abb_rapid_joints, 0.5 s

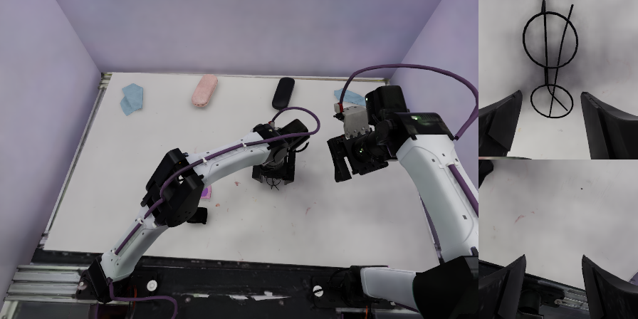R joints 3 80 74 -66 -6 -17, 267 -284 173, 30 12 -95, 36 -93 0, 64. L joints -53 141 123 -55 -7 -46, 316 -112 20, 26 -15 -95, -12 -99 12, 69. Camera -46 -12 778, 49 1 -87, 3 -100 0
T_ROB_R: MoveAbsJ [2.6,79.5,73.6,-65.7,-5.6,-17.2], vmax, fine, tool0;
T_ROB_R: g_MoveTo 64.0;
T_ROB_L: MoveAbsJ [-52.5,141.5,122.5,-54.8,-6.6,-46.0], vmax, fine, tool0;
T_ROB_L: g_MoveTo 68.7;

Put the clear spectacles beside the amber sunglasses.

T_ROB_R: g_MoveTo 63.0;
T_ROB_L: MoveAbsJ [-52.5,141.6,123.0,-54.7,-6.7,-46.0], vmax, fine, tool0;
T_ROB_L: g_MoveTo 69.6;
